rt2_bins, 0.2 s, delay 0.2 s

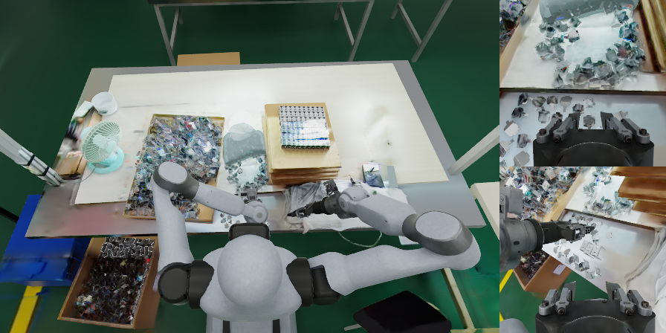R 312 -188 177, 16 63 -76, 50 -71 -49, 46. L 433 -10 47, 56 5 -83, 8 -100 -1, 32. Camera -135 -1 1319, 52 -1 -86, -3 -100 -1

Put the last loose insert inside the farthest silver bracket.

0 128 128 128 128 128 128 124 128 129 125 127 127 130 161
